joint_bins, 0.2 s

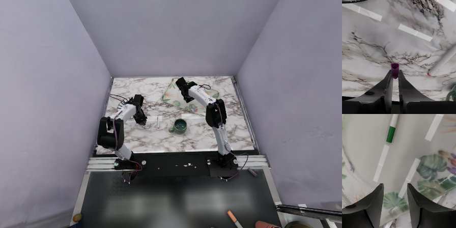R joints 30 133 117 -60 36 96, 480 -111 82, 46 -41 -79, -87 -40 -30, 38. L joints -14 93 58 -45 0 -38, 278 235 49, 16 -2 -99, 45 -89 9, 11. Camera -160 42 959, 49 -1 -87, -2 -100 0

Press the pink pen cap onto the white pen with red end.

134 125 124 130 123 118 109 131 122 126 120 142 142 0
